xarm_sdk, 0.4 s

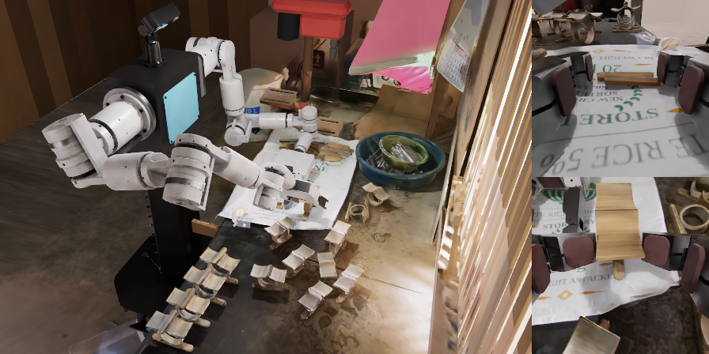R 497 121 94, 6 67 -74, 100 -10 -1, 24. L 356 157 32, -4 -97 -23, -100 5 -4, 101. Camera 826 -1243 1161, -28 78 -56, 94 34 0
right.set_servo_cartesian([496.9, 120.5, 93.6, -179.4, -42.4, 83.9])
right.set_gripper_position(203)
left.set_servo_cartesian([356.5, 156.6, 31.8, -170.6, -76.7, -102.2])
left.set_gripper_position(840)

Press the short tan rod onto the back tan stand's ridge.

right.set_servo_cartesian([496.9, 120.6, 93.7, -179.4, -42.4, 83.8])
right.set_gripper_position(113)
left.set_servo_cartesian([350.5, 156.4, 30.4, -171.0, -76.5, -101.6])
left.set_gripper_position(841)
